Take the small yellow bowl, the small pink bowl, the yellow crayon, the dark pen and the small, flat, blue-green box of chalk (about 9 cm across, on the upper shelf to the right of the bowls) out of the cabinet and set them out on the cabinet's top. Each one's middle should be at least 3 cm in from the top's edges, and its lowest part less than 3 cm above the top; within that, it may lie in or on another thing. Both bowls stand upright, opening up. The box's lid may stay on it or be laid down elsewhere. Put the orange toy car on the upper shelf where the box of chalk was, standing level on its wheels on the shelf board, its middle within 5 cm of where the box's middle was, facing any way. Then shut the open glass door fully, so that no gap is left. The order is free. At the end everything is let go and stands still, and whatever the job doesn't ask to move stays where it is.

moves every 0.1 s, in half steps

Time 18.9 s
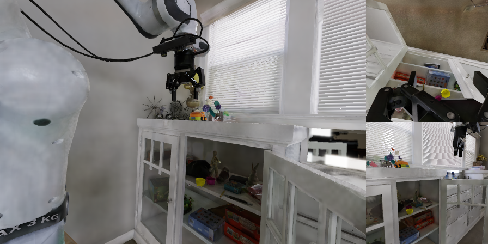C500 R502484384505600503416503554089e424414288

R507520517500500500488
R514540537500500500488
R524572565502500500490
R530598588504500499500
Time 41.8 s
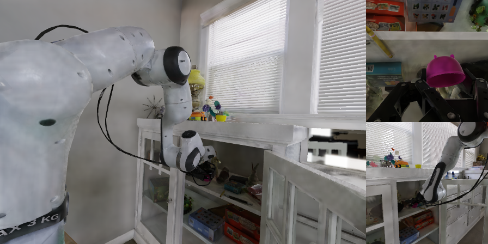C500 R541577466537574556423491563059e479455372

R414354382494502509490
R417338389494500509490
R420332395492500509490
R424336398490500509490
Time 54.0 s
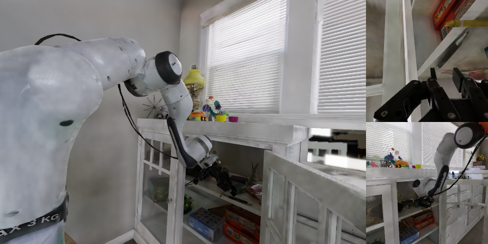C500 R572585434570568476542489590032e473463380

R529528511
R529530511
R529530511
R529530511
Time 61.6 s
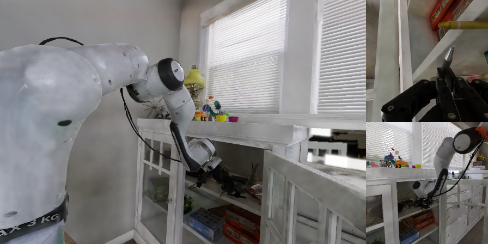C500 R575586436570568478540489591011e475465380

R416350459497478508490
R408338442498472512490
R405334427498470514490
R404332419498470514490
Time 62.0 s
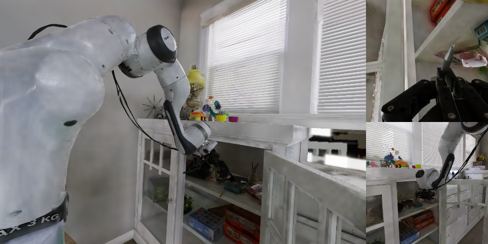C500 R566565432571569484530491595011e467444371

R404332417498470514490
R408330422500470514490
R413330425500470512490
R423328430501472508490
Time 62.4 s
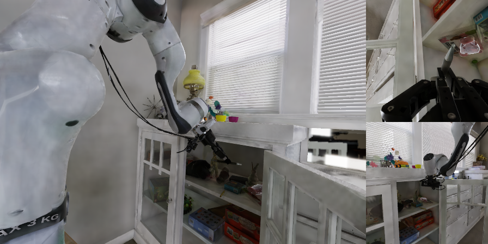C500 R557541423568573492519493598011e460424352

R430326435501472506490
R441322443500476502490
R450320447500478500490
R463320457500482500490
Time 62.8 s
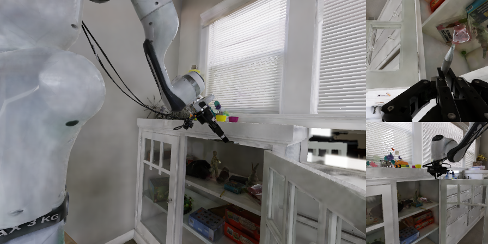C500 R551516417568573501508492599011e453413330

R471320469500482498490
R495328495500478498490
R515336519500474498490
R550366555501468496490
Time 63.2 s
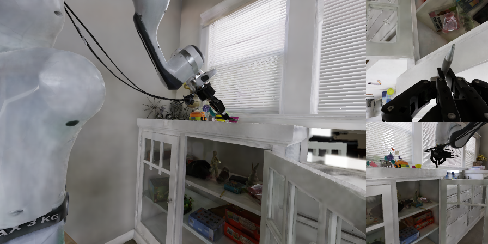C500 R551491417568573509497490599011e449410315

R581392587499464496490
R599432608501458494490
R609462622499456494490
R602488615499456492490
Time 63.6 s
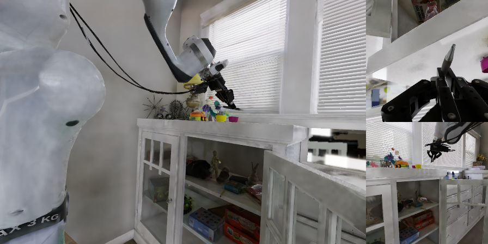C500 R562480428564573524477488597011e452411321

R592498605500456490490
R577502586500458488490
R566502568502462488490
R554502552502466488490
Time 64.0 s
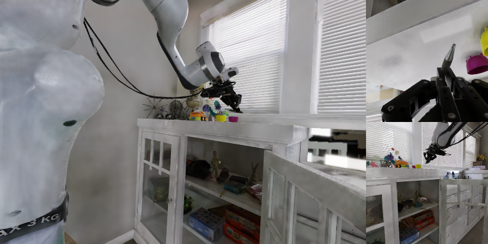C500 R571483439559572538457488590011e457414332

R545504544502468488490
R540512541504470489490
R540518539504470490490
R540532537504476490490
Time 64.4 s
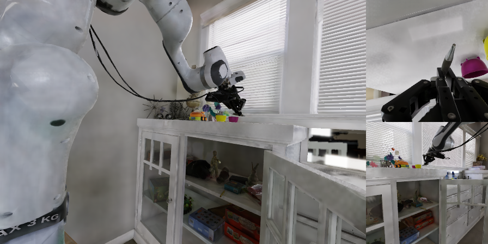C500 R574487444554570547444487582011e461417337

R543542536501482492490
R535542530501490492490
R530538527501494492490
R523518522503496494490
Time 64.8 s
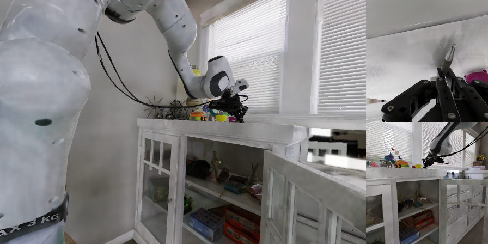C500 R577495446552569550440488579011e465420341

R519502517503496494490
R514500511
R513500508
R513500508
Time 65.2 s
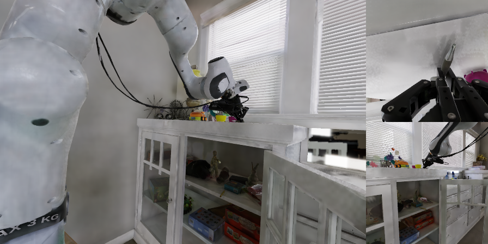C500 R578495447552568551439488578011e466420342

R513500508
R513500508
R509500506
R505500505
